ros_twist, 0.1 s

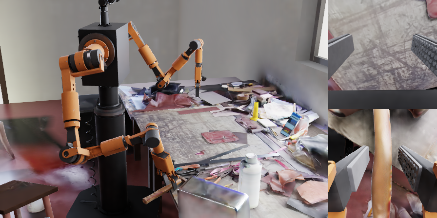R 360 -373 20, 22 26 -94, 78 -63 1, 40. L 457 403 197, 0 1 -100, 2 -100 -1, 73. Camera 474 -1776 895, -10 93 -34, 99 10 0

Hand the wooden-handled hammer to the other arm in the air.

right_twist: {linear: {x: 0.003, y: -0.003, z: 0.002}, angular: {x: 0.00, y: 0.00, z: 0.00}}
right_gripper: {position: 0.000}
left_twist: {linear: {x: 0.000, y: 0.000, z: 0.000}, angular: {x: 0.00, y: 0.00, z: 0.00}}
left_gripper: {position: 0.073}
